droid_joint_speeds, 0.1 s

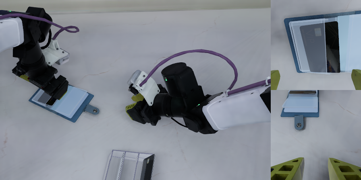R joints 35 101 40 25 -22 -15, 317 -7 58, 40 74 -54, 88 -48 1, 32. L joints -10 115 87 -58 -2 24, 386 242 53, 6 4 -100, -55 -83 -7, 95. Camera -98 -5 710, 58 -2 -82, -3 -100 0

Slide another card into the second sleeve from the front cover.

[0.00, 0.00, 0.00, 0.00, 0.00, 0.00, 0.67, 0.05, 0.04, -0.04, 0.10, 0.03, -0.08, 0.00]
